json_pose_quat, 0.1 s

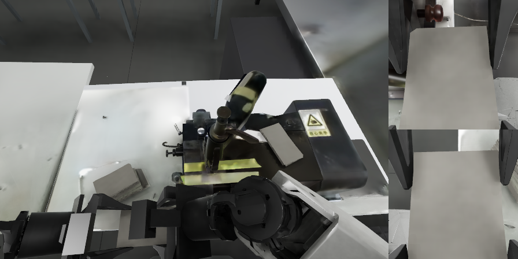R 328 51 207, -7 71 -70, 100 6 -4, 62. L 324 111 207, 6 -80 -59, -100 -4 -4, 62. Camera 320 -10 587, 48 -1 -88, -1 -100 1
{"right": {"position": [0.328, 0.051, 0.207], "rotation": [0.292, -0.639, -0.666, -0.251], "gripper": 0.062}, "left": {"position": [0.324, 0.111, 0.207], "rotation": [0.300, 0.638, -0.624, 0.337], "gripper": 0.062}}

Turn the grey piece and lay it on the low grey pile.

{"right": {"gripper": 0.058}, "left": {"rotation": [0.300, 0.638, -0.623, 0.338], "gripper": 0.081}}
